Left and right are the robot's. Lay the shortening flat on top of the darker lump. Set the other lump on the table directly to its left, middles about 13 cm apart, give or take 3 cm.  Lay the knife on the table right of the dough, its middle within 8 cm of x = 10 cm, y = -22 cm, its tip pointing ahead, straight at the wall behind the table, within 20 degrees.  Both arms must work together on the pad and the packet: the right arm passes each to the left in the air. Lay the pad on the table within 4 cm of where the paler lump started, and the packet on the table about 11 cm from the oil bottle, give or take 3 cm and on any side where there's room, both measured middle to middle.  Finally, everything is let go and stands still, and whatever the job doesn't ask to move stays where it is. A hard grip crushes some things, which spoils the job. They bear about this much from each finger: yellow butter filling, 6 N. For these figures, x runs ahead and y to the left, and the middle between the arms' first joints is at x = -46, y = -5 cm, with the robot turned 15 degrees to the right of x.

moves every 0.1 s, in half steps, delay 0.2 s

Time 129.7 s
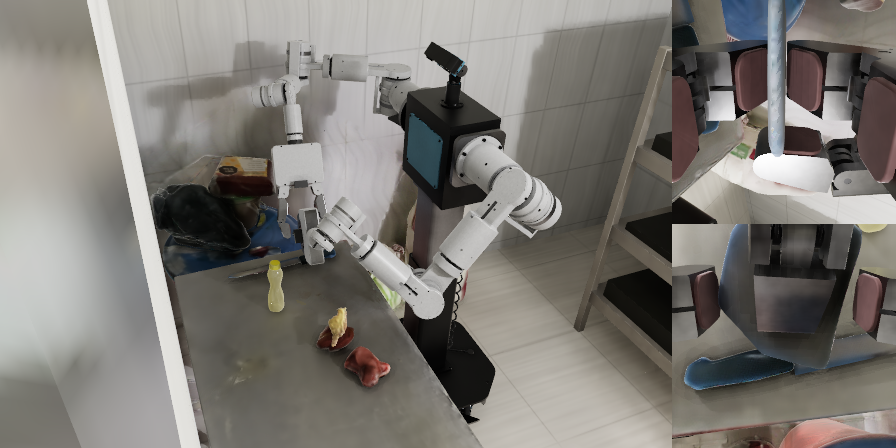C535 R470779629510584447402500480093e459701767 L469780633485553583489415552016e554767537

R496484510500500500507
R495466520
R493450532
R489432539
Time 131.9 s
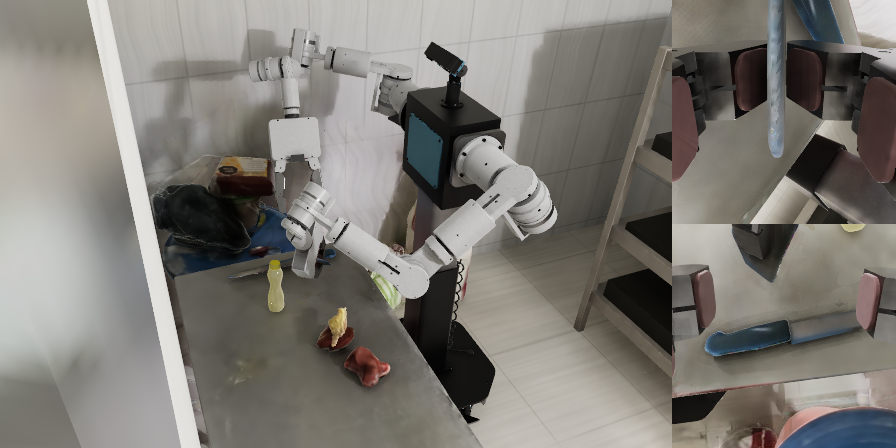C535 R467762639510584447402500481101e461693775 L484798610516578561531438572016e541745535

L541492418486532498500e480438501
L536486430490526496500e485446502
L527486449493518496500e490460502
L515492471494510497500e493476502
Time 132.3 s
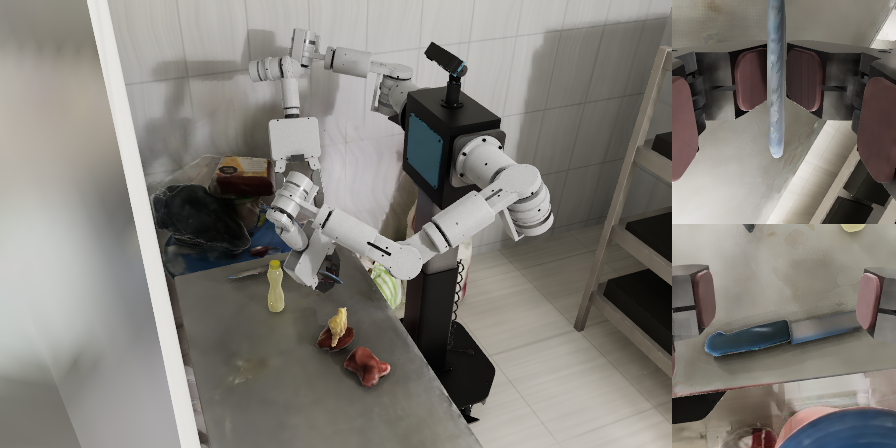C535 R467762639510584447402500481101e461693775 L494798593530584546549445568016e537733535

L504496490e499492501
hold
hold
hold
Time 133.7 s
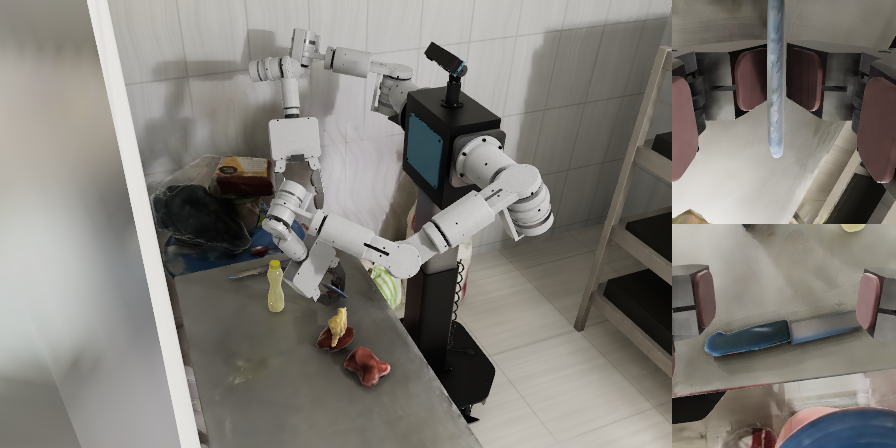C535 R467762639510584447402500481101e461693775 L496807589534584542552446567016e537734536

L501500501501500501510
L500500497500500500514
L500500497500500500514
L495500493500500500519
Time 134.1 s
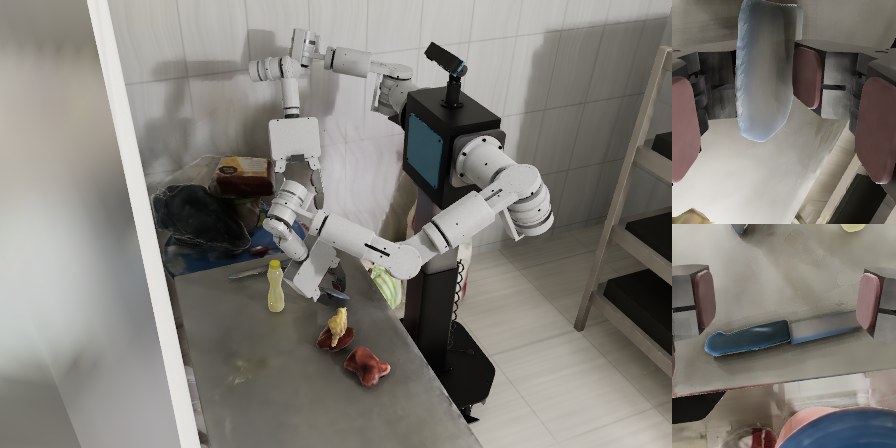C535 R467762639510584447402500481101e461693775 L496807589533584542552446567035e537734536

L489502488500500500518e494494513
L486500482e492492515
L483498482500500503500
L483498482
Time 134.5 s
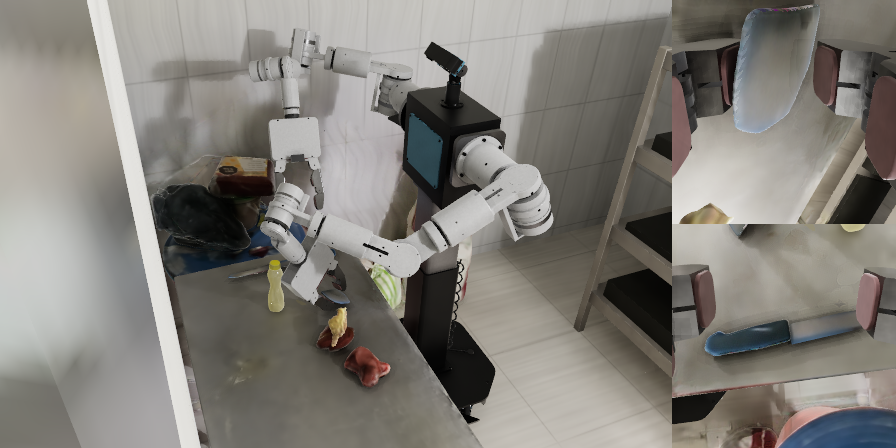C535 R467762639510584447402500481101e461693775 L494807586533584542552447567054e536733536

L485500481497500503500
L485498478495500503500
L485498478495500503500
L488500487
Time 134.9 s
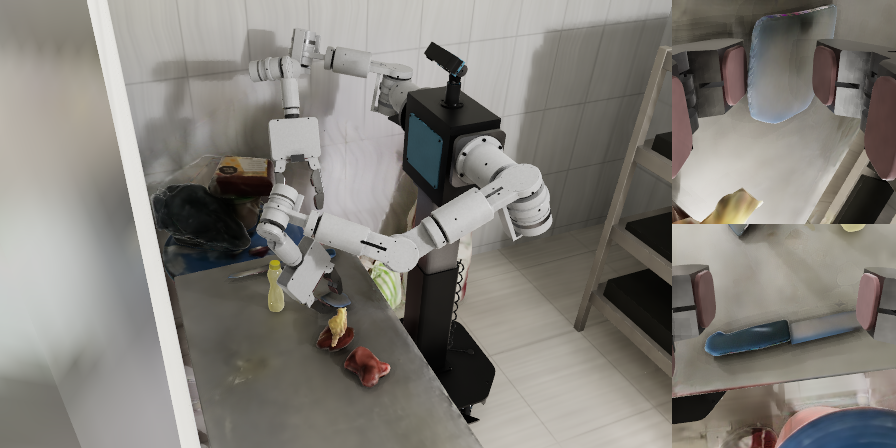C535 R467762639510584447402500481101e461693775 L491807582532586540553449568053e535730537

L488496487497500503500
L485490481e495494509
L483488480496500504500e495490512
L488492489
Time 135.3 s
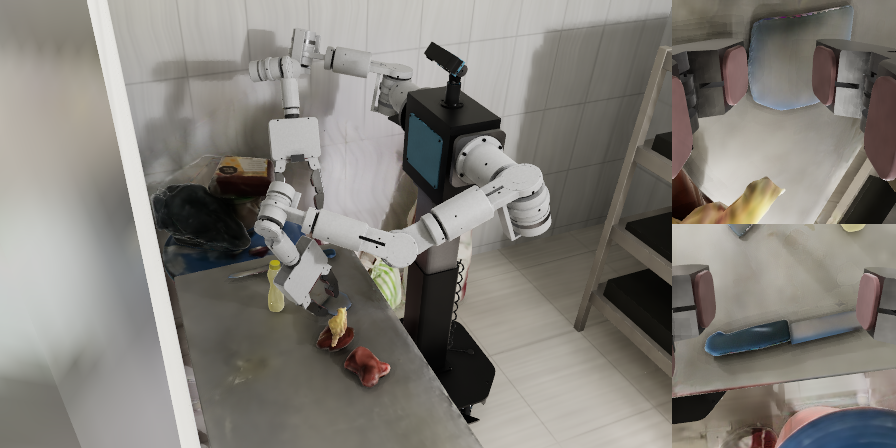C535 R467762639510584447402500481101e461693775 L488807578530588537554452570053e534727538

L489474485495500506500
L486452482491500508500
L488430489489502509500
L494414492489500509500
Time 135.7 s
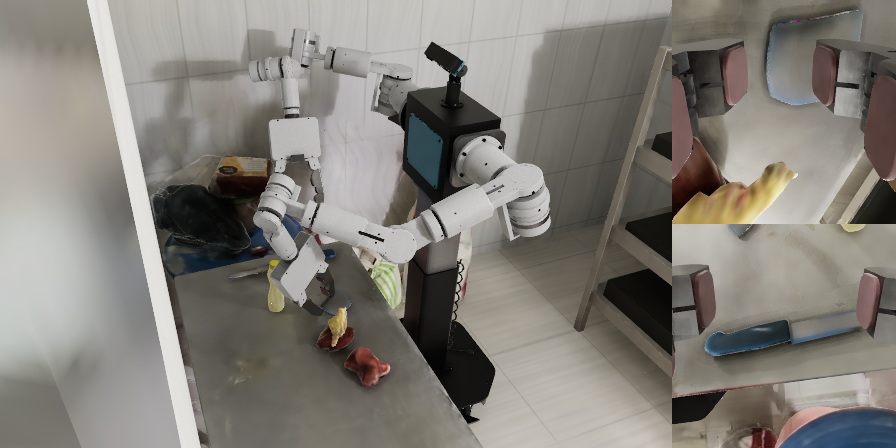C535 R467762639510584447402500481101e461693775 L485801575526591533556458571053e533724539

L496448496495500506500
L496488499e499502507
Le499508507
hold
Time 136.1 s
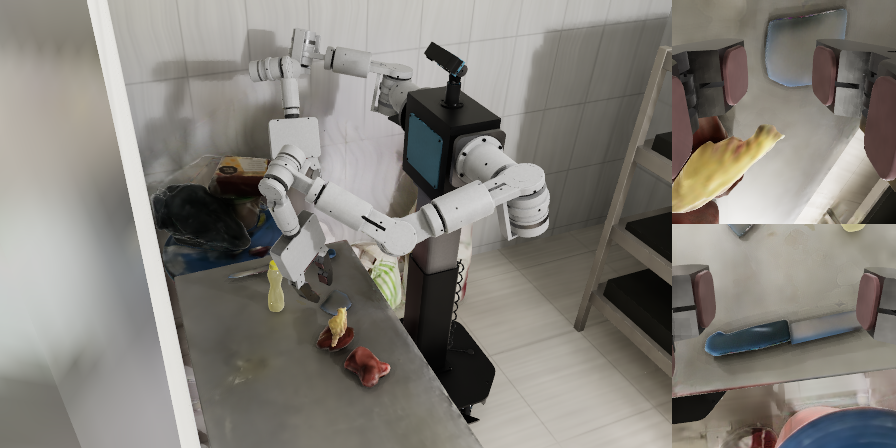C535 R467762639510584447402500481101e461693775 L484790573522593528557464574053e533719539

hold
hold
hold
hold
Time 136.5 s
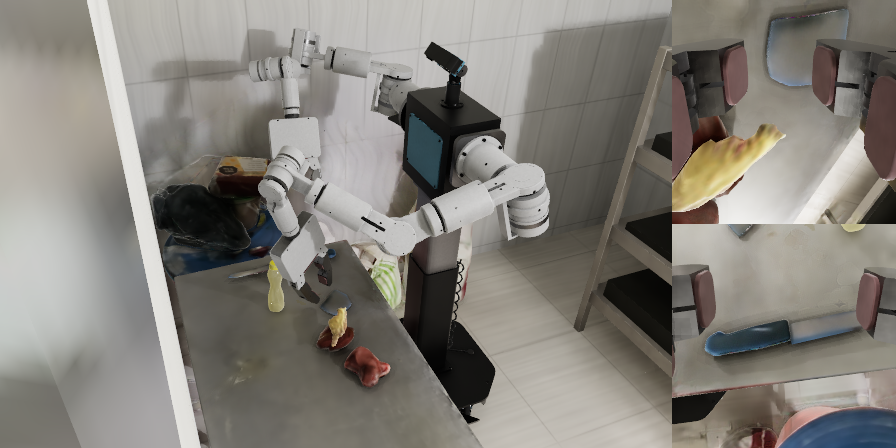C535 R467762639510584447402500481101e461693775 L484790573522593528557464574053e533720540

hold
R497504503501502499500e500498497
R492516506505510494500e500500497
R484532512509518490500e500502494
R478550518512526487500e500504497
R470564527515534484500e500504497
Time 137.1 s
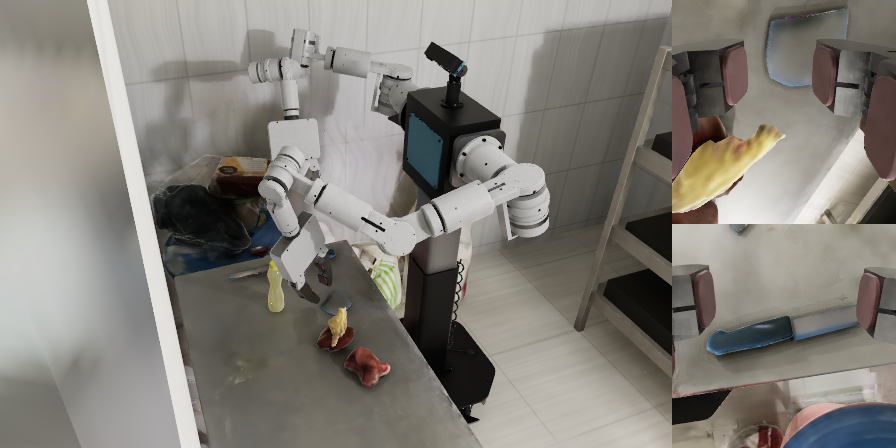C535 R465767641510586451401506491101e461694774 L484790573522593529557464574053e533720540

R465576536519540479500e498504496
R460586542520546478500e498504493
R455592551522550479500e498506493
R452596562526554480500e498506490
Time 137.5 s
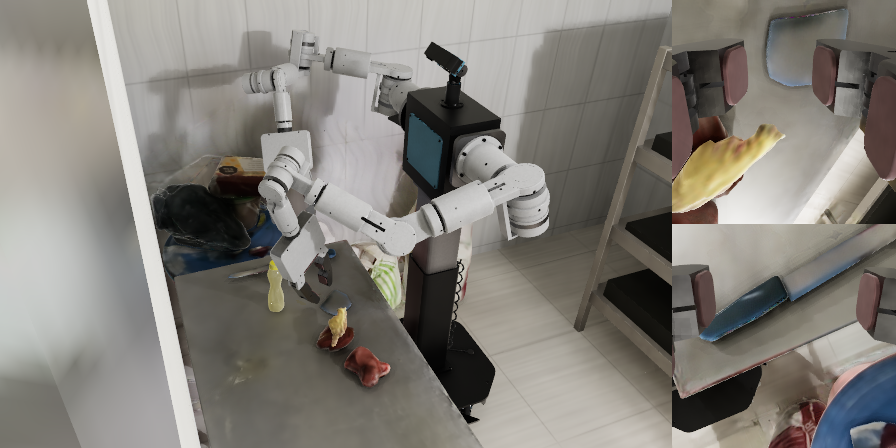C535 R458782648509591459404519520101e461694773 L484790573522593529557464574053e533720540

R449600569527558482500e499504489
R449598575526560483500e500504492
R447594584526562486500e500504494
R447586586525560490500e498504493
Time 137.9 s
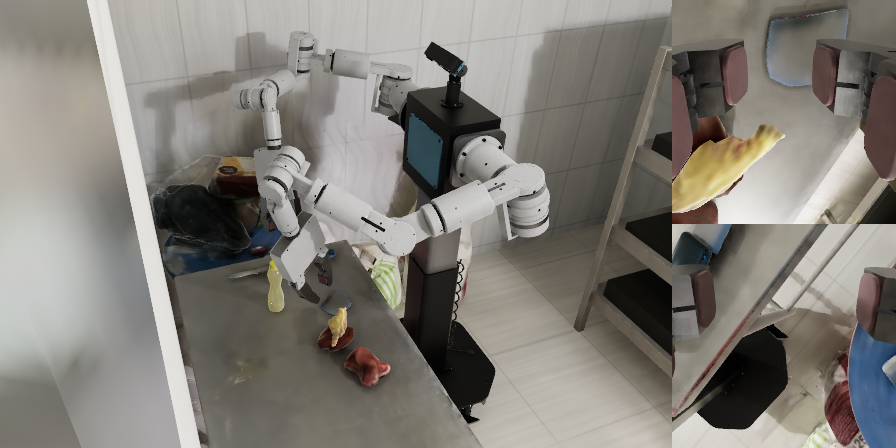C535 R447803663508596473427524564101e460695771 L484790573522593529557464574053e533720540

R447580589524556494500e500504494
R450572589522554496500e498504493
R452564586521550497500e498504493
R458552580518544500500e498502493
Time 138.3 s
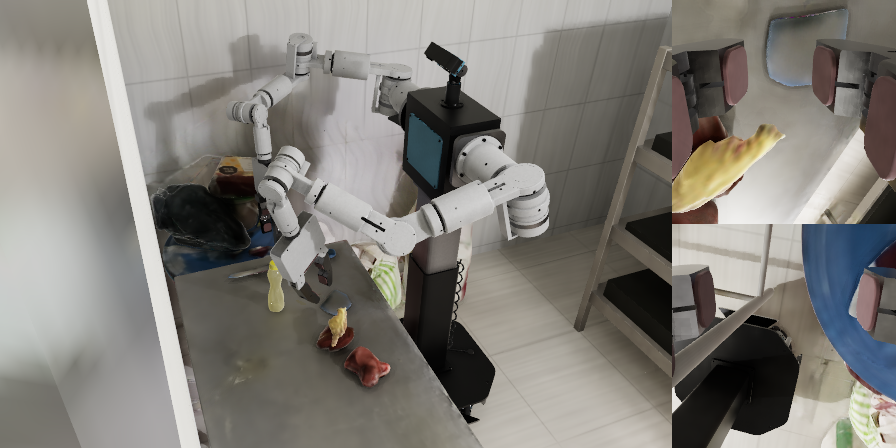C535 R435820683505599488465513593101e460696770 L484790573522593529557464574053e533720540

R463540569516538503500e500500494
R469532558513530504500e500502494
R478522542510522501500e498502496
R487512523506512500500e498502496
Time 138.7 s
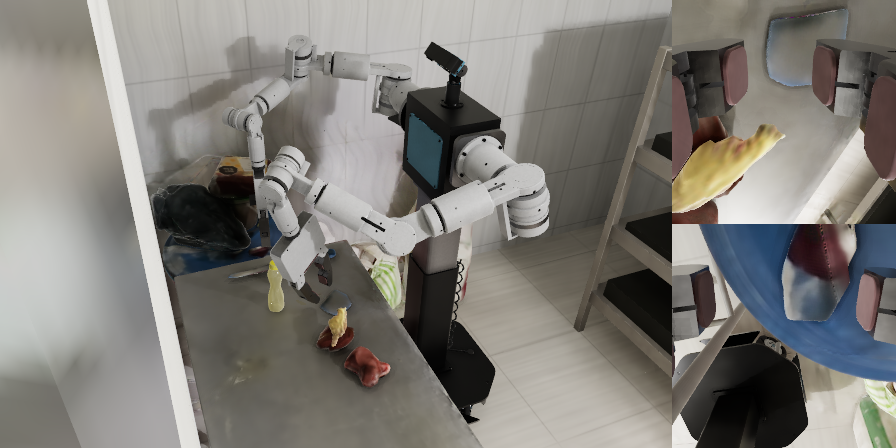C535 R427830698501600499494501600101e460696769 L484790573522593529557464574053e533720540

R493504505e500500500
hold
hold
hold
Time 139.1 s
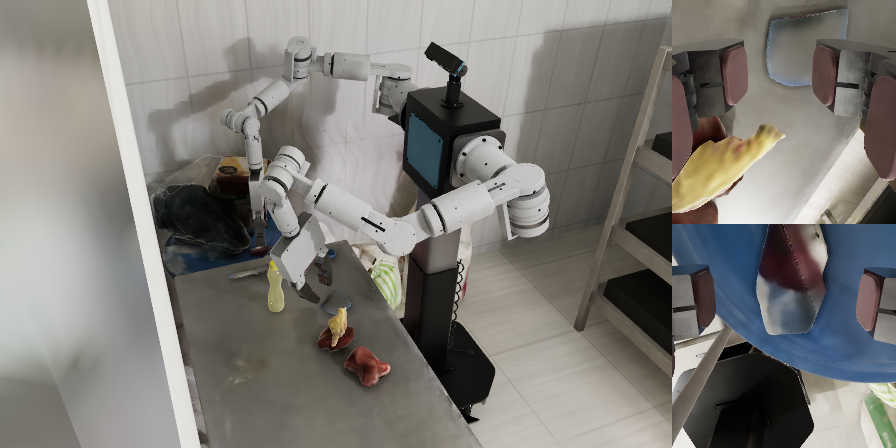C535 R425831700501600501499499600101e459699768 L484790573522593529557464574053e533720540

hold
R506536503e497516503
R517600508500502500500e493548505
R523612513e493554505
R518556510e497526503
R507512504
hold
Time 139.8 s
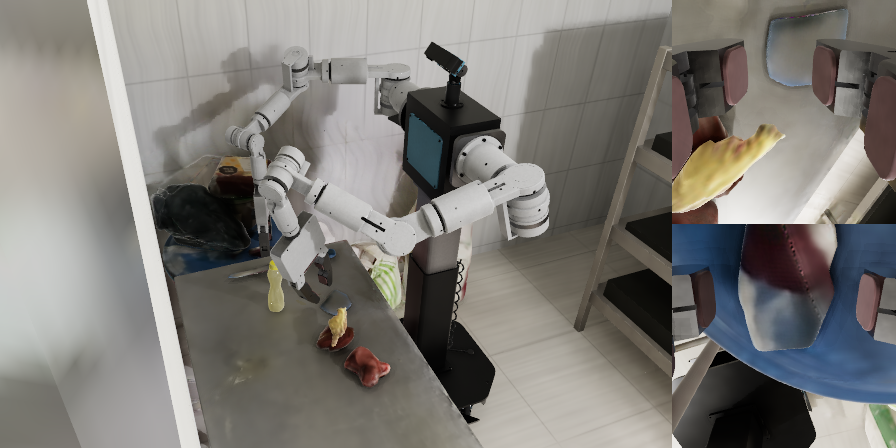C535 R429849703502600502500498600101e459705768 L484790573522593529557464574053e533720540

hold
hold
R500500500499502501488
R500502500499502501488
R500504500
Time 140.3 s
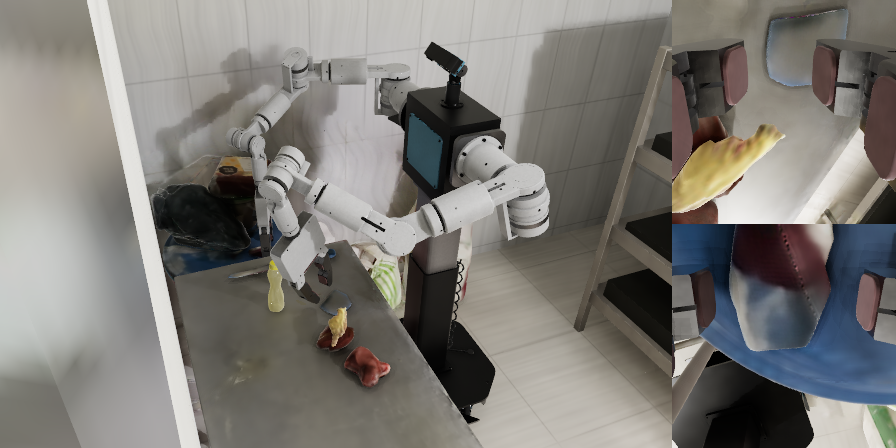C535 R429849702501600501500499600089e459705768 L484790573522593529557464574053e533720540

R500504500
R500504500
R500504500
R500504500
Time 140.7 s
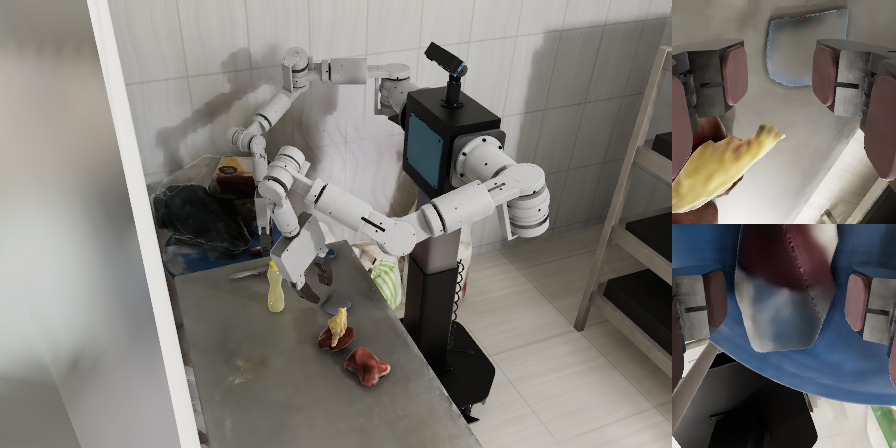C535 R429849702501600501501499600089e459705768 L484790573522593529557464574053e533720540

R500504500
R500504500
R500506500
R500506500
R500504500
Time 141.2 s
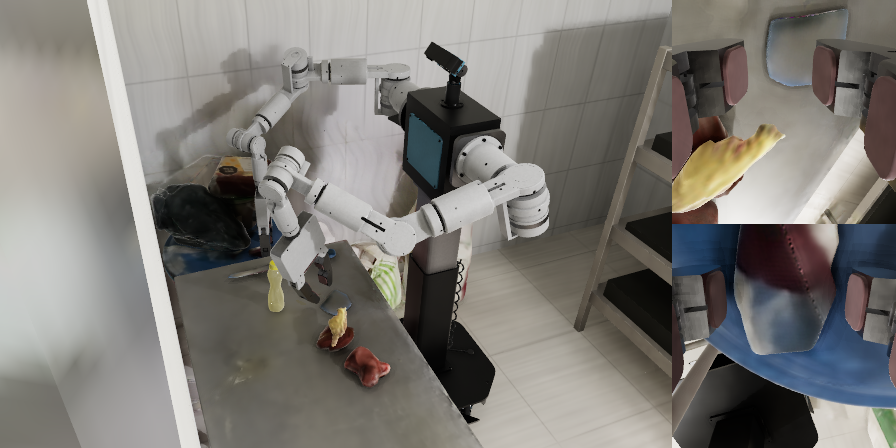C535 R429850702501600501501499600089e459706768 L484790573522593529557464574053e533720540

R500504500
R500504500
R500504500
R500504500
